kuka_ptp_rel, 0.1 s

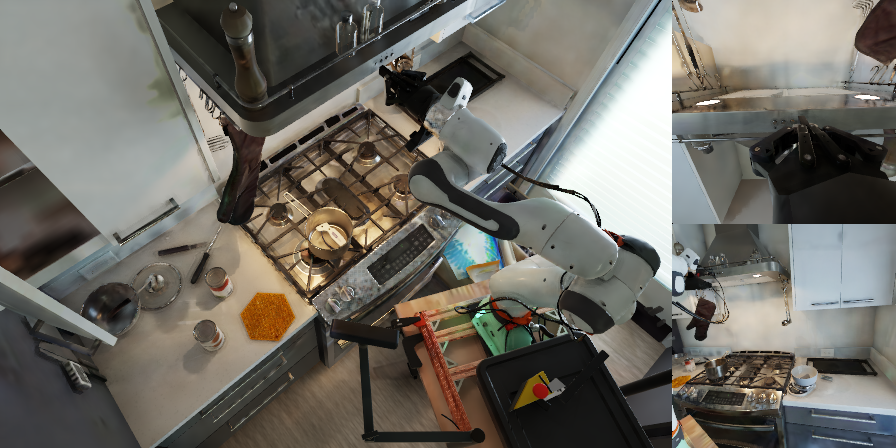R joints 6 -37 29 -131 34 188 -16, 456 326 775, 90 43 -1, -43 90 3, 0. Camera -319 645 1517, 48 -12 -87, -25 -97 0

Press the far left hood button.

PTP_REL {A1 -0.01, A2 0.20, A3 0.01, A4 0.14, A5 -0.09, A6 0.08, A7 -0.02}
